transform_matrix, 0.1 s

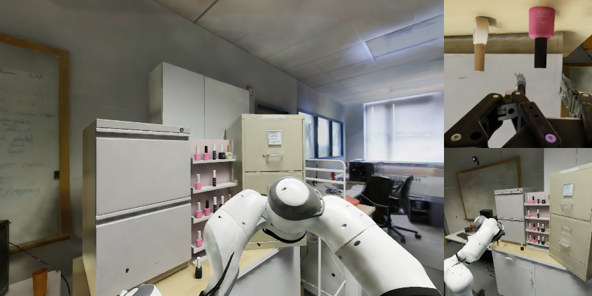R 680 371 98, 93 -19 -32, 20 98 0, 46. Camera 35 452 573, 77 -63 1, -63 -77 -1
matrix: -0.312 0.204 0.928 0.680 0.063 0.979 -0.194 0.371 -0.948 -0.002 -0.318 0.098; gripper: 0.046

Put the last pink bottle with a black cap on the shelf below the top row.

matrix: -0.311 0.208 0.927 0.681 0.066 0.978 -0.198 0.370 -0.948 -0.001 -0.318 0.097
